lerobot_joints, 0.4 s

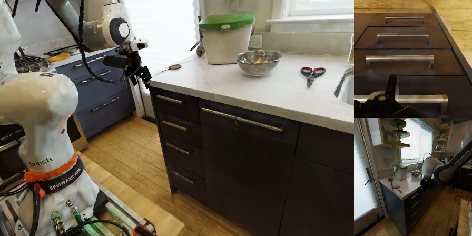R joints 33 0 -11 -141 -6 149 28, 473 190 23, 14 0 -99, 1 100 0, 88. Camera -84 -563 374, 61 61 -51, 65 -75 -13
{"j1.pos": 33.1, "j2.pos": 0.0, "j3.pos": -10.6, "j4.pos": -141.3, "j5.pos": -6.5, "j6.pos": 149.4, "j7.pos": 27.8, "grip.pos": 100}

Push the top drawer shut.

{"done": true}
